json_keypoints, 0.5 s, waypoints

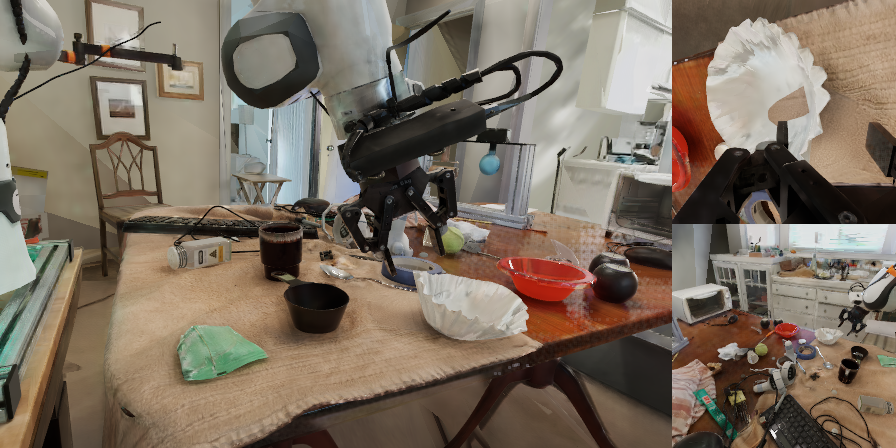R 507 -289 101, 41 -7 -91, -87 28 -41, 61. Camera 199 -655 243, 46 86 -22, 89 -45 6
{"arm": {"points": [457.8, -280.7, 210.3, 541.8, -300.9, 117.6, 471.3, -277.8, 84.3]}}

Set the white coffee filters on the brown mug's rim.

{"arm": {"points": [472.5, -286.7, 177.7, 545.6, -302.8, 79.8, 496.7, -286.9, 56.8]}}
